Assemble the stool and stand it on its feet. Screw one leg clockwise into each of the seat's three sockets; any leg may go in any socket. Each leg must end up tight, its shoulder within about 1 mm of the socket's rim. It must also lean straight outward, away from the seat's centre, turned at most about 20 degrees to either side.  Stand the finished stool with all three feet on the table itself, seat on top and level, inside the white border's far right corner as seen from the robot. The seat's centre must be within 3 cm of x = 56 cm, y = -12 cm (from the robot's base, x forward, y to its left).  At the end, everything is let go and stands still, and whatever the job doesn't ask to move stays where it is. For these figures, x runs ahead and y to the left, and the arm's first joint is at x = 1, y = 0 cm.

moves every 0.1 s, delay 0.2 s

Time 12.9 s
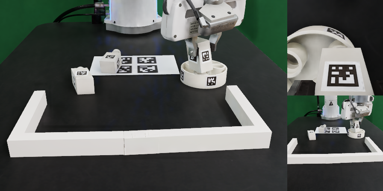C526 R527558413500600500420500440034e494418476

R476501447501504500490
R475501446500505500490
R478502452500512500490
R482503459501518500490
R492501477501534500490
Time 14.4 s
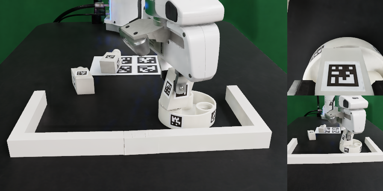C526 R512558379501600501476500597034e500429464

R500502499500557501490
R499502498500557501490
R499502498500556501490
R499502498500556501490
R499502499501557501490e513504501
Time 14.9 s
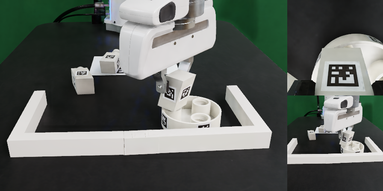C526 R512559379501600500581499559034e509430466

R500501499500557501490e513504502
R498501499500558501490
R499501499500557501490
R501502499501556501490
R499501499501557501490
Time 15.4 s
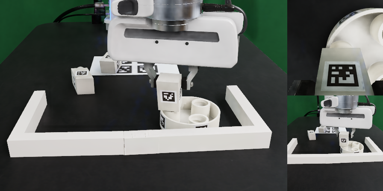C526 R511559379501600500590499457034e517432467

R498500499500557502490
R498500500500556502490
R500500500500556501490
R499500499500555501490
R499500499500554501490
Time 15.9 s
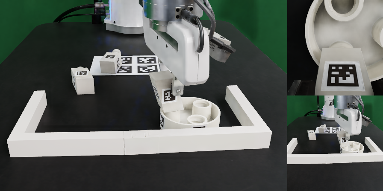C526 R511559379501600500505500400034e526435469

R500500499500546501490
R500500499500539501490
R499500498500527501490
R498500497500518501490
R497500496499509501490
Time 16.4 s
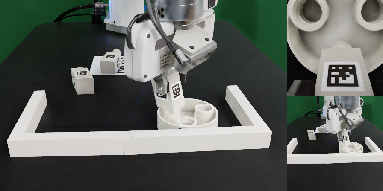C526 R512559380501600501433502425034e532437471

R496500495499503502490e507506500
R496500495e506506500
R497500495
R498500495
R498500496
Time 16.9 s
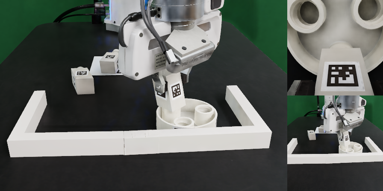C526 R512559380501600502428501431034e534439471

R498500496
R498500496
R498500494499505501490
R498500493499510501490
R498500493498507501490
R496500492498502502490e509509500
R496500492e508509500
R496500492
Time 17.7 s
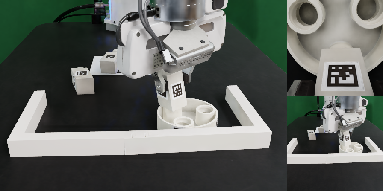C526 R512559381501600502423502437034e535439472

R496500492
R496500492
R496500493
R497500493
R498500496499501500516
R500500500500500500516
R500490500500499500513e509501507
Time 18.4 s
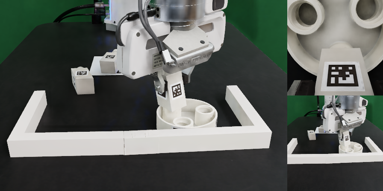C526 R512559381501600502422502437035e537440473

R500481502e511498512
R494469504503488501500
R487467508506477502500
R474475513510461501500
R469485516513449499500
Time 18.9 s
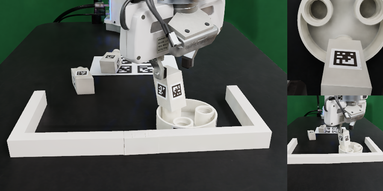C526 R510550382499600507435505424049e537437475

R467497519516446497500
R469498516517445495500
R470497516518445490500
R469498516519447488500
R467500517520448485500
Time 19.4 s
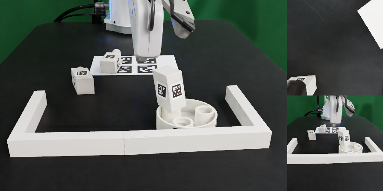C526 R497546391491596528519529406049e528432473

R468501516521448484500
R469507516522450480500
R468514516523451478500
R469526515523455477500
R471533514523459477500
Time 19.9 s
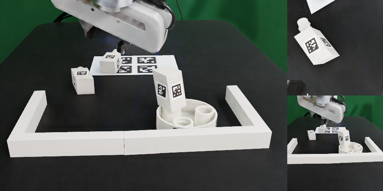C526 R480548401482583552595528488049e517433466

R481528508516473484500
R488518502508486491500e488513487
R496504499503494497500
hold
hold
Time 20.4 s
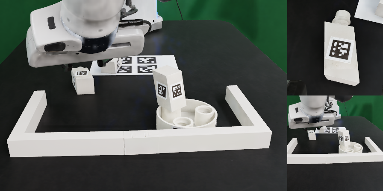C526 R471560406478574563594499534049e511441458

hold
hold
hold
hold
hold
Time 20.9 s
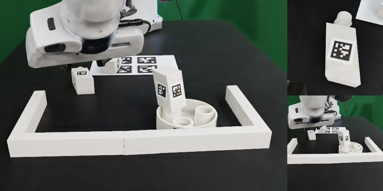C526 R471559406477574563594500534049e511441457

hold
R499506503
R498511506
R496523513
R496530517
R496527514
R497519509499499499500
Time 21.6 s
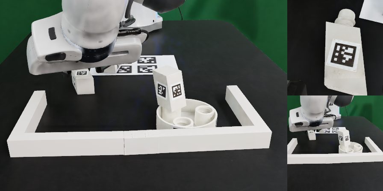C526 R469567410476573564594501534049e511443456

R500506503499499499460
R501501502499500499460
R501499500500500499465
R501499500500501499467
R501500501500501499467
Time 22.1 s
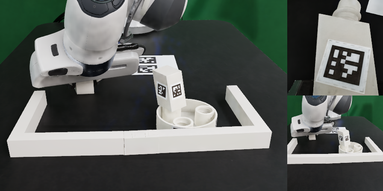C526 R469572412476574563594501535033e512445455

R501500500500500499467
hold
hold
hold
hold
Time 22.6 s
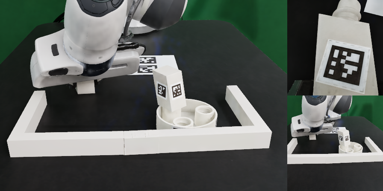C526 R469572412477574563594500535033e511444456

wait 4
R500490500
R500480500
R502459498498502502490
R505446496496503505490
R519447485488507513490
R529457475480511521490
R540470465471515527490
